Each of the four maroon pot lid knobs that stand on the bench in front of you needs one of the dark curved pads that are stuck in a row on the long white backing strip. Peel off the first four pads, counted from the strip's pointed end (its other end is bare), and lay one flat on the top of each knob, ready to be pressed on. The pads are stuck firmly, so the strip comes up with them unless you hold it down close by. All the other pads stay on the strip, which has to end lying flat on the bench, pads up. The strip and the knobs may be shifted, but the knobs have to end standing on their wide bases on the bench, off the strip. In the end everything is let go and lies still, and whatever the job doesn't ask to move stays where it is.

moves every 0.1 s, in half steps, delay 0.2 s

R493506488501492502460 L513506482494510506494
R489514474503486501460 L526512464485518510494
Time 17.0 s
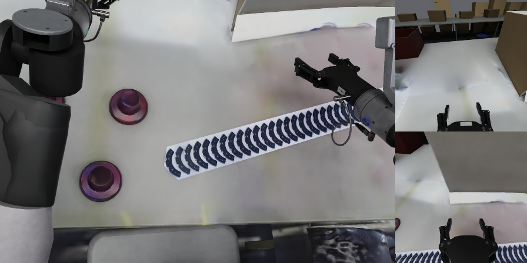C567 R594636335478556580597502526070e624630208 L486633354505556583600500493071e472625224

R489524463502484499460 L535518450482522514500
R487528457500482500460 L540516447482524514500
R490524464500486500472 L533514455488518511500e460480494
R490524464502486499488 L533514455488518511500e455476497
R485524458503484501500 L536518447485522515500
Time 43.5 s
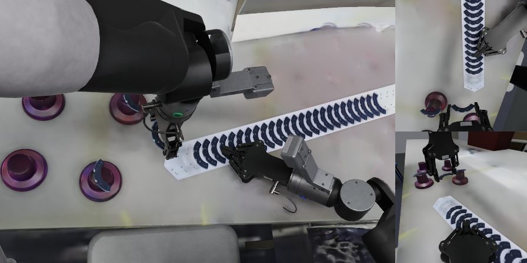C567 R557673298420542543546498589000e643621199 L520659298499600499534499406061e464543269

R506518494 L428500527e450512470
R506518494 L430500526e447520469
R506518494 L434502521
R506518494 L432502522
R506518494 L427502525e462514470
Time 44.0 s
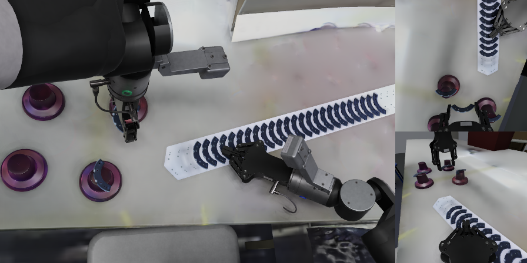C567 R557673298420542543546498589000e643621199 L503659304500600499534499406061e454544262

R506518494 L427500525e459522470
R506518494 L432502522
R506518494 L435502523
R506518494 L433502524e474518477
R506518494 L439502521e472528476
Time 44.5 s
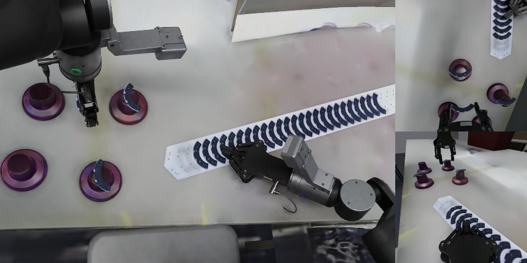C567 R557673298420542543546498589000e643621199 L487659309500600499534499406061e447545257

R506518494 L454506515
R506518494 L467506511
R506518494 L472510508
R506518494 L476514506e487528489
R506518494 L480514504e485532490
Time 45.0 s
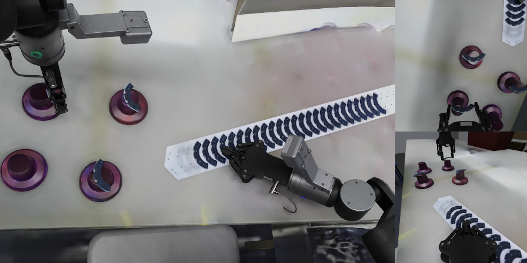C567 R557673298420542543546498589000e643621199 L475660314499600500534500406061e443549253

R506518494 L489514501
R506518494 L489512501
R506518494 L488510502
R506518494 L486510503
R506518494 L488510502e494516494
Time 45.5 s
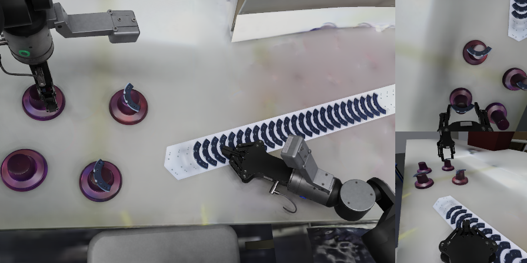C567 R557673298420542543546498589000e643621199 L471662315499600500535500406061e442553252

R506518494 L491508500e494516494
R506518494 L499506498
R506518494
R506518494
R506518494
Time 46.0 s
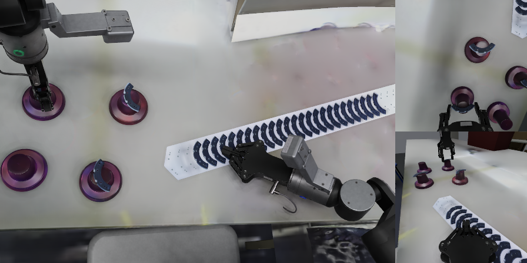C567 R557673298420542543546498589000e643621199 L470663315499600500535500406061e441555251

R506518494
R506518494
R506518494
R506518494 L500502500
R508518494 L499504498
R506518494 L499504498
R506518494
R506518494 L500502500500500500514
R506518494 L500500500500500500505
R506518494 L500492500
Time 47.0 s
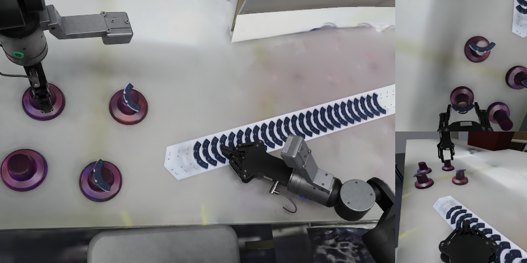C567 R557673298420542543546498589000e643621199 L469664315499600499535500406062e441555251

R508518494 L500484500
R508518494 L526476493
R506518494 L551474485
R506518494 L570482483e502506504
R506518494 L575494483e505514509
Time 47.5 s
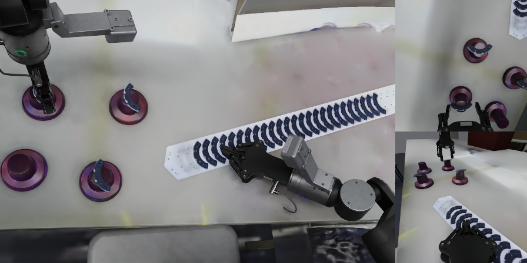C567 R557673298420542543546498589000e643621199 L474661313499600499536500407066e441555251

R508518494 L575502479
R508518494 L576502476
R506518494 L575502479
R506518494 L575504479
R506518494 L574504477
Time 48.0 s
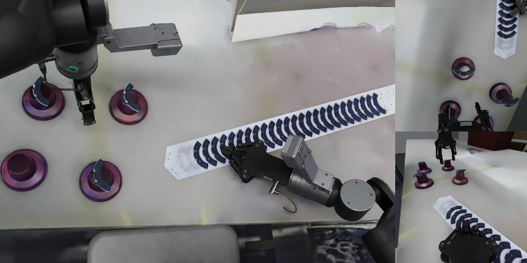C567 R557673298420542543546498589000e643621199 L489660309499600500536500407066e443557254

R508518494 L576504476
R508518494 L575504479e526510527
R506518494 L575504479e531508529
R506518494 L570502479
R506518494 L572502478
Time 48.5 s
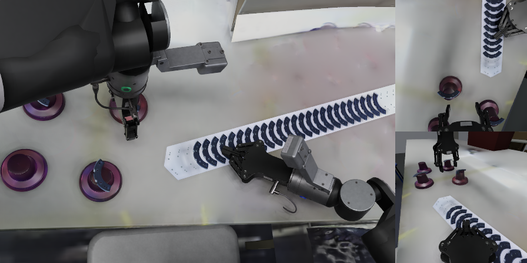C567 R557673298420542543546498589000e643621199 L507661304499600500536500407066e449562260

R508518494 L576504476
R508518494 L573502480
R506518494 L567502481
R506518494 L568502482
R508518494 L569504481
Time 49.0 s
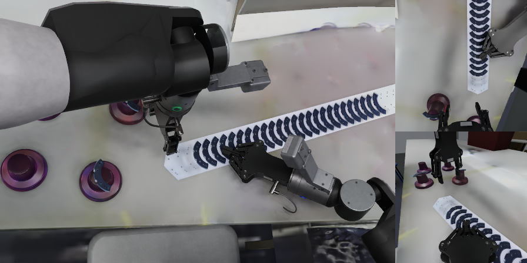C567 R557673298420542543546498589000e643621199 L525661299500600499536499407066e458564268

R508518494 L568504480
R506518494 L564518480
R506518494 L557528484e556498525
R508518494 L544528486e552484522
R508518494 L520526496
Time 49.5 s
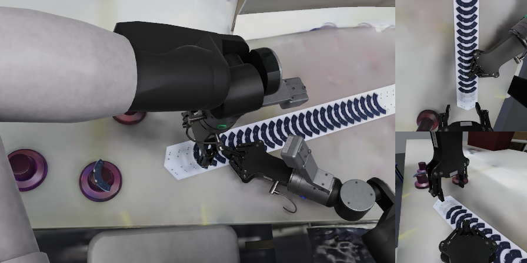C567 R557673298420542543546498589000e643621199 L543665294500600499536499407066e471565274

R506518494 L509530500
R506518494 L505532497e525490509
R506518494 L504526495e528476510
R508518494 L498512501
R508518494 L498510501
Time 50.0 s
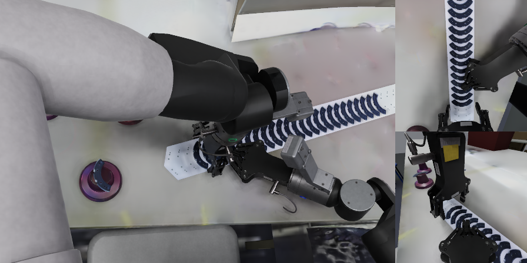C567 R557673298420542543546498589000e643621199 L547671293500600499535499406066e480564277

R506518494 L500512500e518482504
R506518494 L501516497e521480505
R508518494 L496514502
R508518494 L498512501
R506518494 L500510500
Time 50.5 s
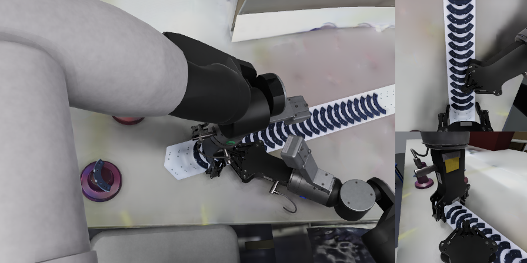C567 R557673298420542543546498589000e643621199 L547674293499600500535500406066e484561279

R506518494 L501506497
R508518494 L499504498e505492502
R508518494 Le505490502
R506518494
R506518494
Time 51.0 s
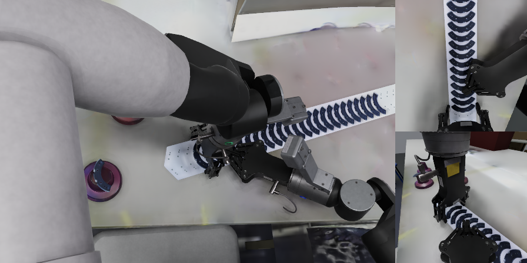C567 R557673298420542543546498589000e643621199 L547676293499600500535500406066e485561279

R508518494
R508518494
R506518494
R506518494 L500502500500500500489
R508518494 L500500500500500500489
R508518494 L500500500500500500491
R506518494 L500500500500500500493
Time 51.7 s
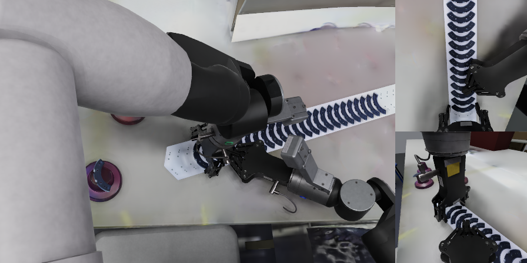C567 R557673298420542543546498589000e643621199 L547675293499600499535500406061e485560279

R506518494 L501492502500500500494
R508518494 L499484503500500500494
R508518494 L499470503500500500504
R506518494 L498462501
R506518494 L493448499
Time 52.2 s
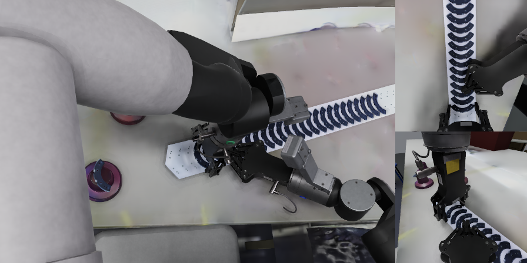C567 R557673298420542543546498589000e643621199 L547674293500600499535499406061e485558279

R508518494 L490438498e489438492
R508518494 L494458501e496452493
R506518494 L496482505
R506518494
R508518494
